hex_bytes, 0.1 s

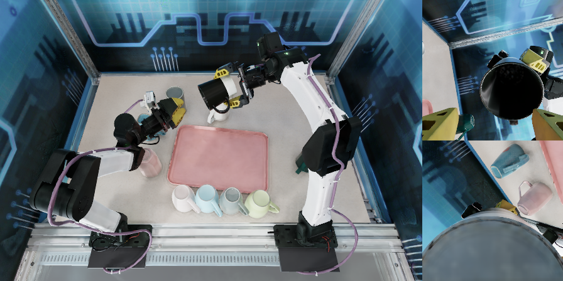R 30 565 510, -89 46 -1, 38 72 -58, 78. L -100 607 474, 81 -11 58, 3 -97 -22, 61. Camera 850, -1 87 50, 100 1 0

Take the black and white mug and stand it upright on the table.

7EF7F880C80C7E583E72D7F88088087F37F67ED5AD
